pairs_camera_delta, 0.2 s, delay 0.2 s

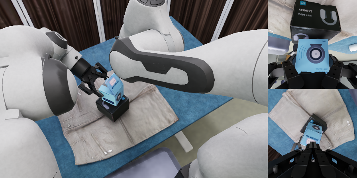R -41 -59 765, -23 44 87, -13 87 -48, 1. L -120 -4 915, 74 62 26, 44 -74 51, 66. Camera 903, 0 -56 -83

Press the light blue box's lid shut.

R: position x=+0 y=+1 z=+0 rotation rx=-0.5 ry=+0.2 rz=-0.2 grip=-1 | L: position x=-1 y=+0 z=-3 rotation rx=+0.1 ry=-0.2 rz=-0.1 grip=-1
